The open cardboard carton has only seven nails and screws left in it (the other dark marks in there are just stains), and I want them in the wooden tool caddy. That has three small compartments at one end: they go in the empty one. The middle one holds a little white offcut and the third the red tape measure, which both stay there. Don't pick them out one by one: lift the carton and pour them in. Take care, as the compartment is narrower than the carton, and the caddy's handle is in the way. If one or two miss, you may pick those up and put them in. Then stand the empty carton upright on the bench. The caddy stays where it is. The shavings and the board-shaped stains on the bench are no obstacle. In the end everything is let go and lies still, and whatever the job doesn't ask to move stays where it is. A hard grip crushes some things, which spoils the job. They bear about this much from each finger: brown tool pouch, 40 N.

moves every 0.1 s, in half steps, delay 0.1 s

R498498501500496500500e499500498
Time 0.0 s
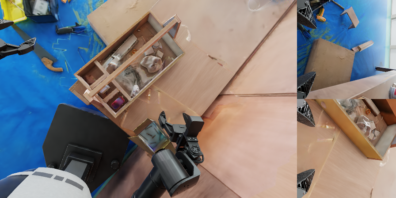C601 R565682236505583556600501490092e514641141 L416683320547559565581500442093e385642194

R496496501499488496500e499500496
R492496499498478491500e497498490
R482500491495468491500e495498484
R475506479490460490500e493496482
R469512466483456488500e492496481
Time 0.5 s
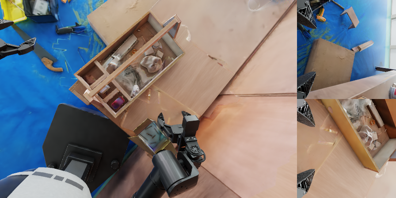C601 R561681235497584554599494516092e513640139 L416683320547559565581500442093e385642194

R466520453478454489500e492496481
R465526441474454490500e491496479
R470530432471458493500e492496481
R474528433472466494500e495496484
R483522441476476496500e494496487
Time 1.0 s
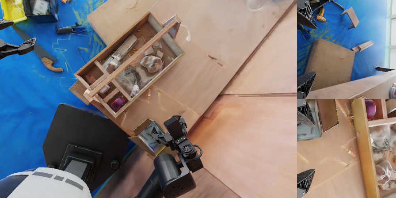C601 R553686222488594532585493553092e512640135 L416683320547559565581500442093e385642194

R490514462485484497500e496498493
R497506484494494499500e497500497
R499502496
hold
hold
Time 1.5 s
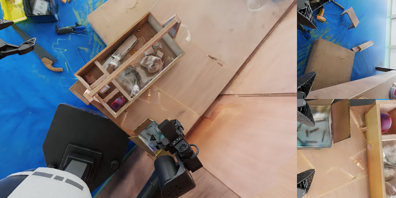C601 R552688215487597522579497561092e512639134 L416683320547559565581500442093e385642194

hold
R498522501493500498500e505502509
R499564498478496495500e519506526
R499590496466492489500e532506539
R501572494471494490500e528506534
R498532501486496496500e514502517
R501506502
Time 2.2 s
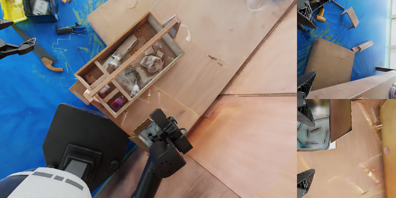C601 R552703214492600501577505563092e516640140 L416683320547559565581500442093e385642194

hold
hold
hold
R501500502500500500460
R501500502500500500460
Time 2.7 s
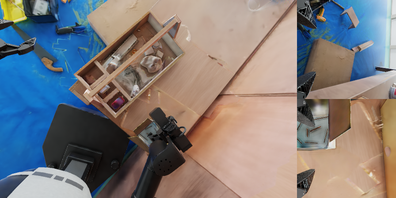C601 R552703214492600501577505563088e516640140 L416683320547559565581500442093e385642194

R500500500500500500460
R500500500500500500460
R500500500500500500460
R500500500500500500460
R500500500500500500467
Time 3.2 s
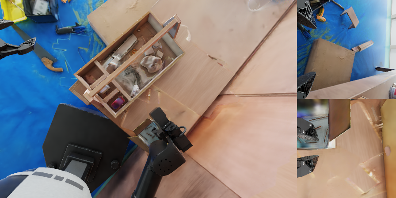C601 R552703214492600501577505563018e517640140 L416683320547559565581500442093e385642194

R500500500500500500482
hold
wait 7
R503490513506502501497e501500502
R506462549517508499497e507502512
R510422595533516499497e517502527
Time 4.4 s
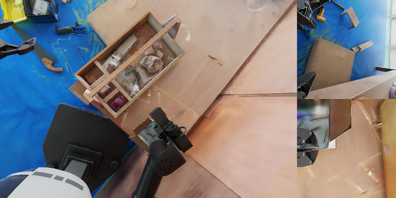C601 R552701218492600506579502561003e518640142 L416683320547559565581500442093e385642194

R511380630547520503497e525502544
R507344647555522507497e531502554
R498316646562524509497e537498561
R486298635563520513497e538494562
R475294611561516517497e538490565
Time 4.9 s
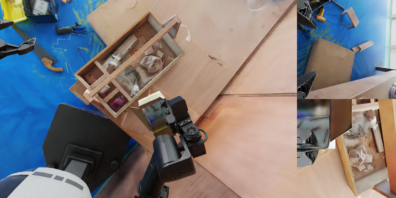C601 R553667249491587549590487540003e524640152 L416683320547559565581500442093e385642194

R467300586556512518497e535488562
R460320561548506518497e533486556
R460350540540502517497e529486548
R465386523529500513497e522488536
R478432511516500507497e513492523
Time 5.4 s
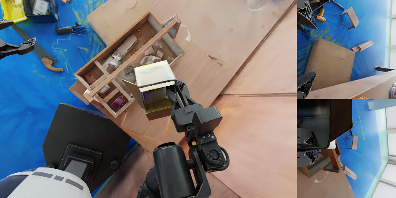C601 R543621267483555582596490526003e532638166 L416683320547559565581500442093e385642194

R491470505508498501497e504496507
R498490501
R500496497
hold
hold
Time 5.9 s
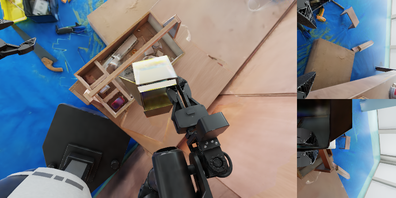C601 R542618267483552584596490526003e531637169 L416683320547559565581500442093e385642194

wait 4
R464490532506494492497
R428480564513490484497
R399478575516486482497
R397478574518486480497
R394482569518486480497e464504516
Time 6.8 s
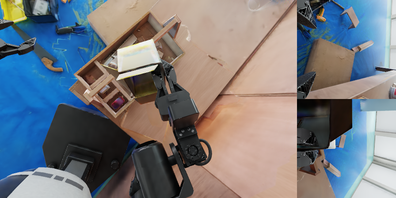C601 R526613281484544588591473531003e523639174 L416683320547559565581500442093e385642194

R394486566516488479497e482500512
R392492560517488476497
R388498558518488478497
R390514551514490479497e487500503
R391524547514490479497e504498507
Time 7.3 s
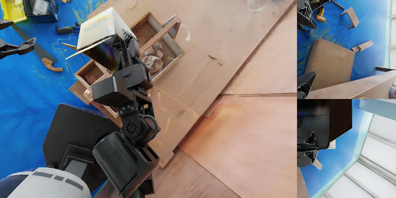C601 R500611298484532593581450531003e514640175 L416683320547559565581500442093e385642194

R398532539514490476497
R402546531512492477497
R411564521511492478497
R420574513508490478497e527500488
R436588503507490477497e545496492
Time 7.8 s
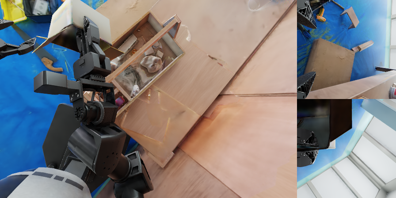C601 R477622305483524596567431529003e514640173 L416683320547559565581500442093e385642194

R442584498510488474497
R445588493508488478497
R453594490506488479497
R477560493503492487497e523496497
R495524497e517496505
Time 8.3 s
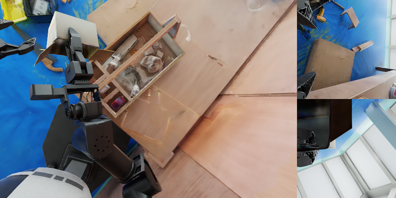C601 R465640304478519596551419528003e520640170 L416683320547559565581500442093e385642194

R503494503
hold
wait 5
R499500483521508494497
R499498464541514487497
R484524446541516484497
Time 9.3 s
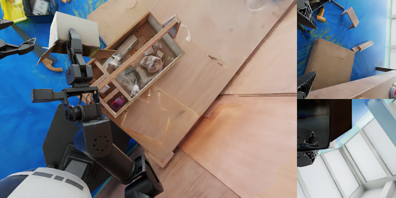C601 R466638302484503599548413511003e520641167 L416683320547559565581500442093e385642194

R487522446540522483497
R477524447533522483497
R475524451529522484497e452506495
R471534459522516479497e467502507
R465536467517508473497
